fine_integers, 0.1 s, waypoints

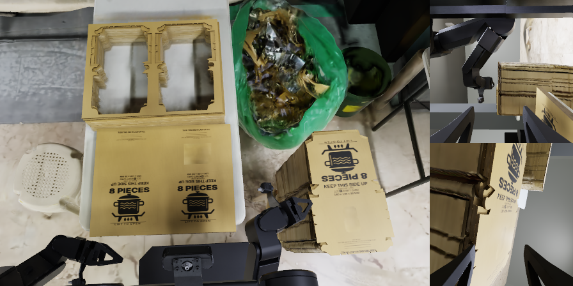R 239 -315 255, 36 -84 -40, 16 -37 92, 49. L 117 242 176, -28 -96 1, 0 -1 -100, 50. Camera 80 -48 1324, 32 -2 -95, -4 -100 0
23873,-31548,25461,19545,3968,2607,4943,11652,24200,17561,-2987,-20560,20799,5036

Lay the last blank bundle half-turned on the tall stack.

23567,-31063,24973,19802,4057,2559,5042,11626,24206,17556,-2944,-20706,20733,5229
